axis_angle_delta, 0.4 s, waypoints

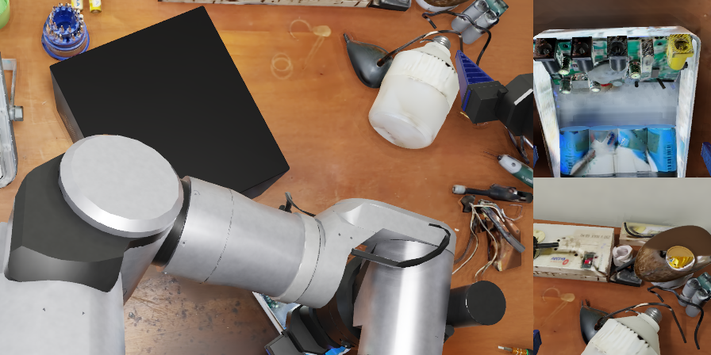R 442 -218 238, 82 12 -56, 16 -99 2, 103. L 186 -60 29, 0 0 -100, 53 -85 0, 103. Camera 170 193 850, 21 -23 -95, -4 -97 23

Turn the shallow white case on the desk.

right position: -0.1 0.1 -0.1; rotation: 0.81 0.42 0.41 0.3
left position: 0.0 0.0 -0.6; rotation: -0.13 0.46 -0.88 0.2; gripper: 7.2
